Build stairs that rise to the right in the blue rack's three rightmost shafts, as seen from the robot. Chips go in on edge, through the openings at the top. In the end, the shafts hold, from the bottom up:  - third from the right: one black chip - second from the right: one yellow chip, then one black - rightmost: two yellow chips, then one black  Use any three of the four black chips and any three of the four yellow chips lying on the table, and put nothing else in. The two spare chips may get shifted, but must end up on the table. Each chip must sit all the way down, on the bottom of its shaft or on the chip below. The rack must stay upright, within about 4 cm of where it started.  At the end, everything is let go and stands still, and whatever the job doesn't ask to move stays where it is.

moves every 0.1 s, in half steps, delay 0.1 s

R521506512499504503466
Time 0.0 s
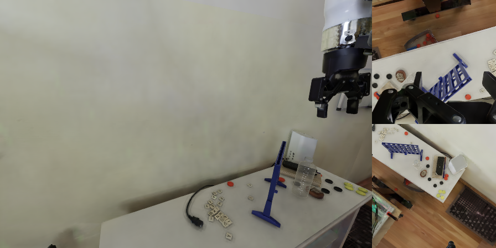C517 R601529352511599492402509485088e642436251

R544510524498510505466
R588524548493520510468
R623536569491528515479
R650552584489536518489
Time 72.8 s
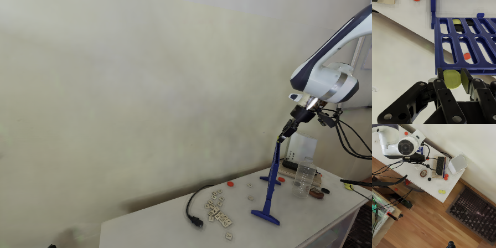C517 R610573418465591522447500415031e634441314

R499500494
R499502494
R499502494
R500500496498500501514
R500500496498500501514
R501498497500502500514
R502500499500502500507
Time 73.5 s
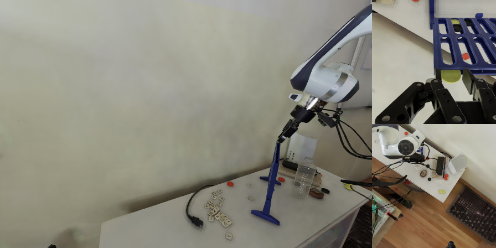C517 R610573418465591521447500415045e634441314

hold
hold
R511484495500502500510
R524468489500500500510
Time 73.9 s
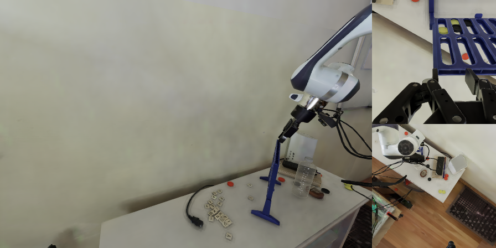C517 R611573417465591521447500415047e634440312

R568458471496496495508
R611454454492490488500
R652470442486480478500
R673488435481474471500
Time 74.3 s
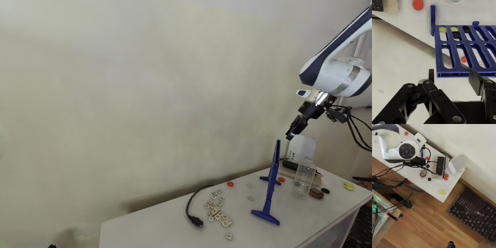C517 R623567413467593518450499414055e636438308

R680512441476466462500
R678532448476458456500
R673552466476448447500
R673564484477442440500
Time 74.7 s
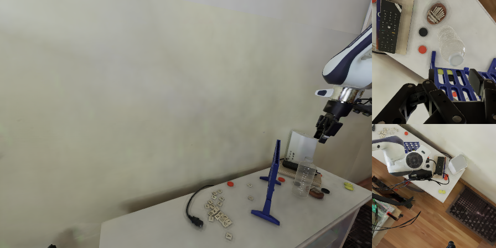C517 R650569402486599502465497406055e640437306

R670582502481436434500
R669596516486434430500
R661612535498436427500
R645618544505440430500
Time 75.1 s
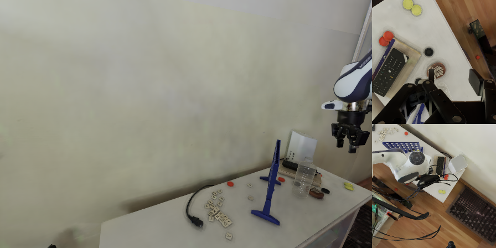C517 R677579398522597495496496400055e642441313

R598596541506454449500
R582604546510460454500
R554574548509472467500
R564588559511468462500
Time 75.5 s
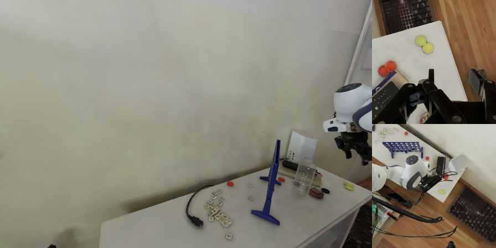C517 R692593400546589504515497401055e642448325

R549574555509474472500
R554604566511472466500
R558634575514470463500
R557646582513472466500
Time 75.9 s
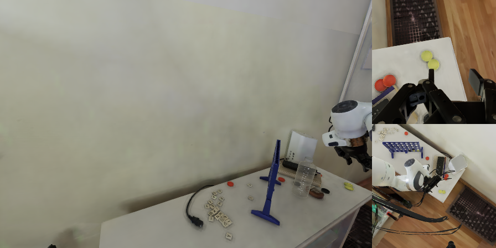C517 R700603404558580514525499403055e637460337

R550654583510474469500
R538632575507480481500
R531602563504484489500
R520564550502488495500
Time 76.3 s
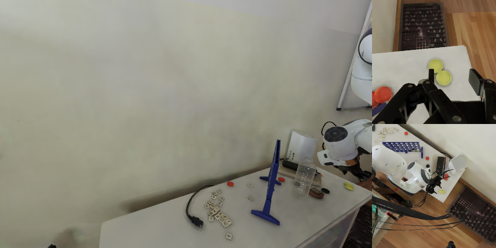C517 R706621410567572521531499405055e632477349

R511536539501488497500
R507520530500490500500
R504514523501492502500
R501514517501492502500
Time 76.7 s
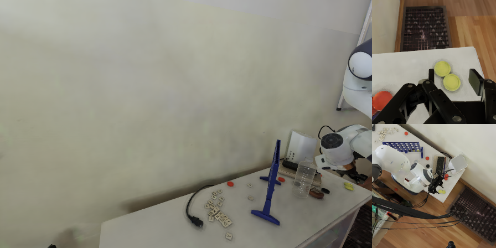C517 R708623413568570522532499405055e632483352

R498516516499492503500
R499518512499492503500
R500514509
R500510504
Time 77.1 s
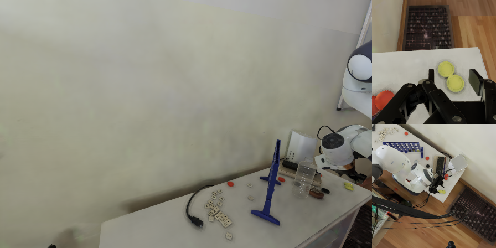C517 R708625415566571524535499406055e632484352

R499504503
hold
hold
R500496500
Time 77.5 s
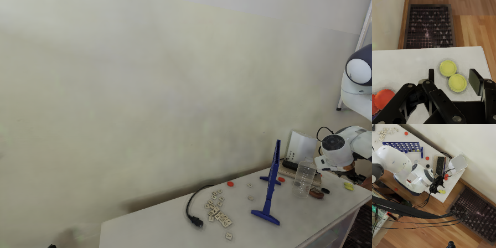C517 R708626415566571525536499407055e632486353

R499496498
R499496498
R499496498
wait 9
R498500496
R498500496
R498500496
R510512498
R522524501
R533536505
R540548511
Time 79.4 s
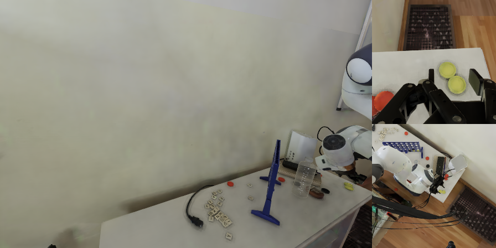C517 R710626414566571524536499407055e633486353

R537552518
R529554526
R519550527
R512546526
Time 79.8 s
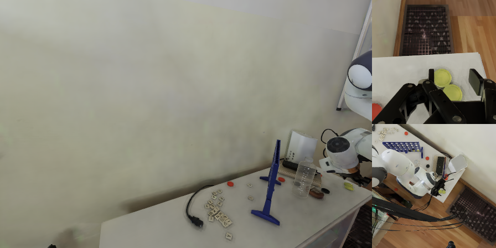C517 R715629414566571523535498406055e636489354

R506540524
R503536521
R502532519
R501530517
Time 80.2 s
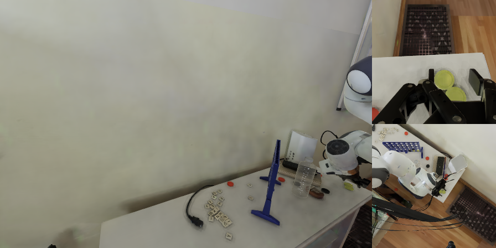C517 R716632415566571524535498406055e637492355

R500528515
R500526515
R500524515
R500524515
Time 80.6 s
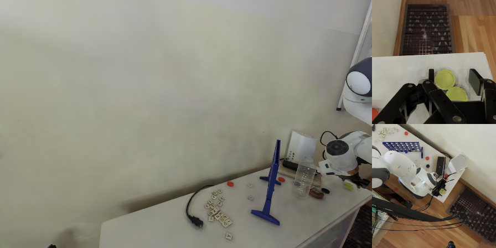C517 R716632416566571524536498407055e637493355

R501522513
R501516508
R502510504
R499502503
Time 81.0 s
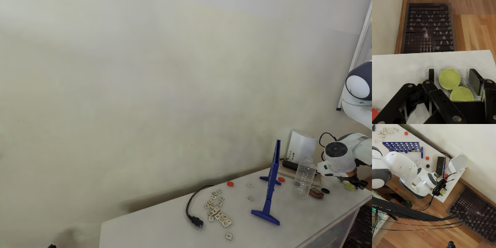C517 R716635417566571525536499407055e638495356

hold
hold
hold
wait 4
R498500496499500498460
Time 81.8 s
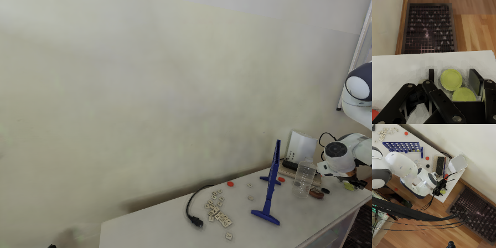C517 R716635418566571525536499407055e638496356

R498500496499500498460
R498500496499502498460
R499502494500502500460
R497504493498502501469
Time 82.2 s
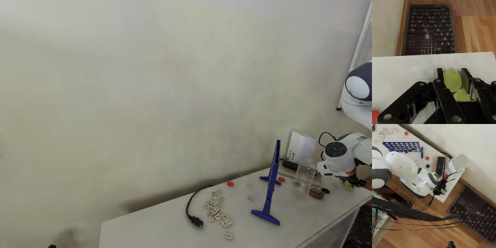C517 R716634418566571525536499407031e638495356

R497504493498502501470
R497486493498502501470
R495466494
R479420492496506511490
R463376490493512519490
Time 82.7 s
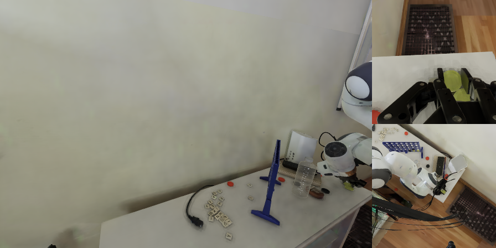C517 R715634418565572524536499407031e638492354

R440336488490518531490
R418316480488524541490
R394318464484530553490
R382324448482534558490
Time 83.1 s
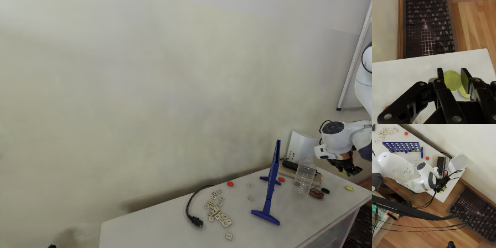C517 R705615421554583515524502403031e643475347

R371336438481538565490
R362348433483542569490
R353364432487544574490
R350376436493548576490
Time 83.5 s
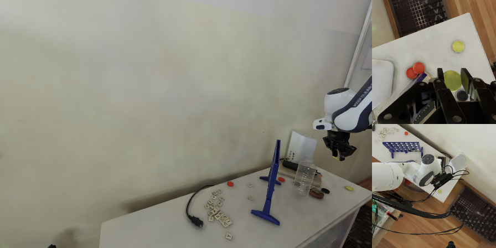C517 R685593418524597501500501400031e651455331

R347388442498548573490
R346394446503550571490
R343402453510546566490
R340406456515544561490
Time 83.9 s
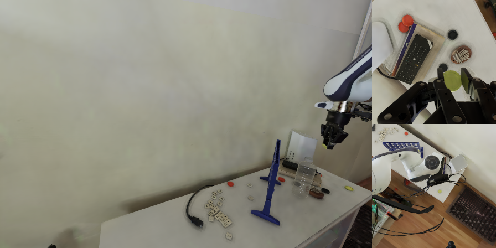C517 R662578416487599503473500404031e650445318

R336416462517538552490
R336424467518534545490
R335440480518528536490
R337456488520526530490
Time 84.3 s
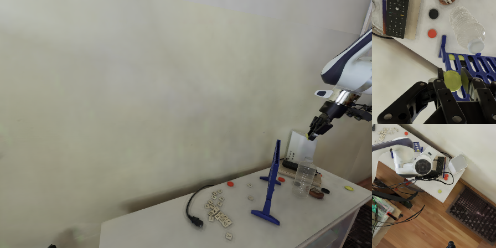C517 R636567415462591517455498411031e645439310

R358482496515518519490
R378502502512512512490
R418514504507506506490
R448522506504504505490
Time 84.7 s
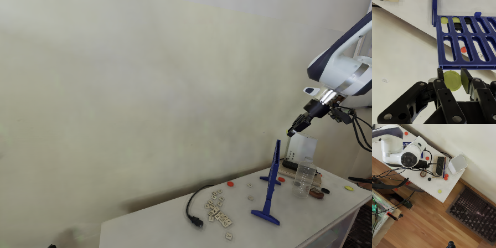C517 R614565416456586525449500414031e640438308

R475524507
R487524506
R491518509
R489512509
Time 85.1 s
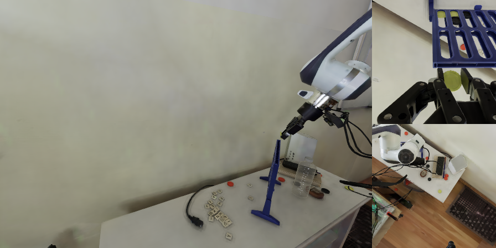C517 R612569416457586526448499415031e640439310

R489506509
R489500509
R492498510
R493496510
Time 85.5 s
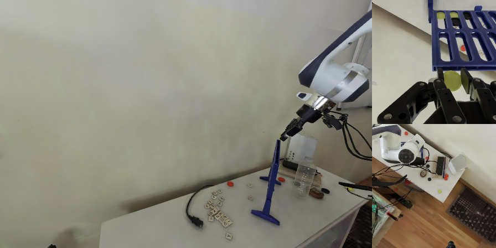C517 R611570416457586526448499415031e640439311

R493496510
R494496507
R494498507
R498500505
hold
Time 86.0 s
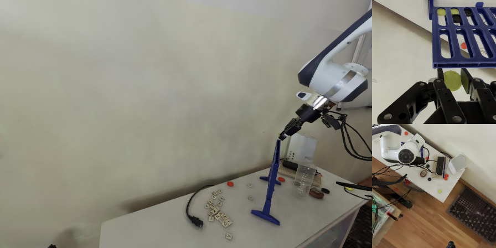C517 R610569417455585527448499415031e640440312

hold
hold
hold
hold
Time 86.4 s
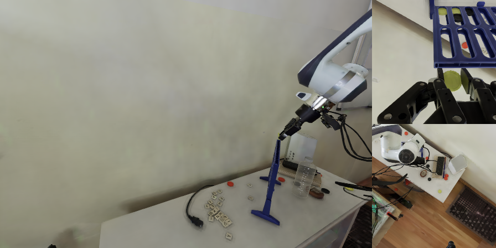C517 R610570418455585527448500415031e640440312

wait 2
R499504498
R498510501
R498512501
R499514503
R499514503
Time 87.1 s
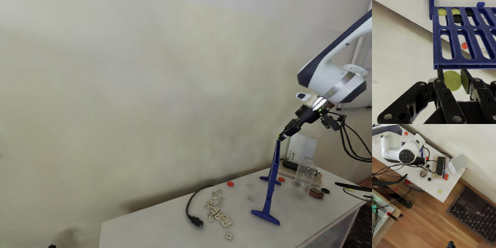C517 R610571418455585527448499415031e640440313

R499512503
R499510503
R499510503
R499508503
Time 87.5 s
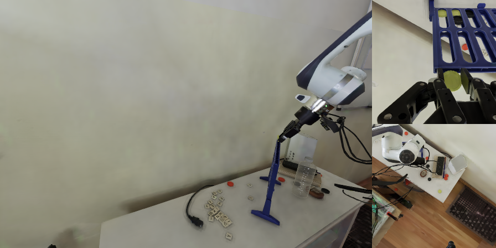C517 R610573418455585527448499415031e641441314

R499506503
hold
hold
hold
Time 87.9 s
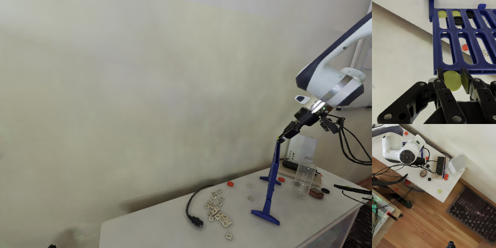C517 R610573418455585527448500415031e641441315

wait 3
R500500500500500500514
R500500500500500500514
R500500500500500500514
R500500500500500500507
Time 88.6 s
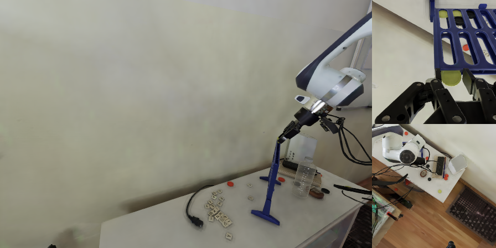C517 R610573418456585527448500415045e641441315

hold
hold
R510484493500500500510
R523468487500500500510
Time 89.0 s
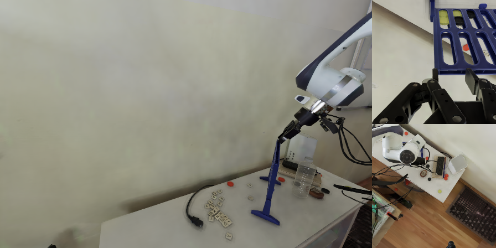C517 R610573418455585527448500415047e641441314

R568458467490520507508
R611452445478542514500
R639468424465568525500
R645484413455586531500
